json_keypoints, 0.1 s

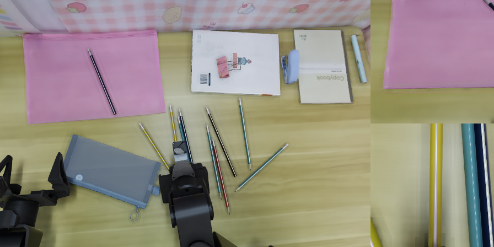R 408 -72 13, 50 5 -87, 11 -99 0, 6. L 439 235 79, 93 0 -37, 0 -100 -1, 99. Camera 403 -47 624, 17 -7 -98, -6 -100 6
{"right": {"points": [348.0, -78.7, 117.4, 406.1, -59.3, 13.4, 409.0, -85.0, 13.4]}, "left": {"points": [327.1, 235.2, 123.6, 438.3, 175.6, 78.4, 438.8, 294.6, 79.6]}}

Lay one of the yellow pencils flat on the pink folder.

{"right": {"points": [348.0, -78.7, 117.4, 406.5, -62.2, 13.4, 408.7, -82.1, 13.4]}}
